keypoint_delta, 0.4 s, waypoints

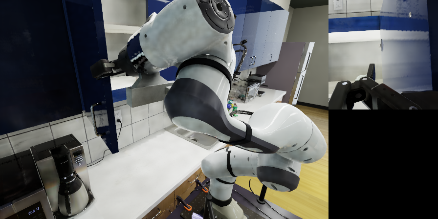R -149 84 487, -64 37 67, -73 -2 -69, 88. Camera 888, 0 37 93, 100 0 0

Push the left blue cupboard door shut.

R562500550493490501496494497
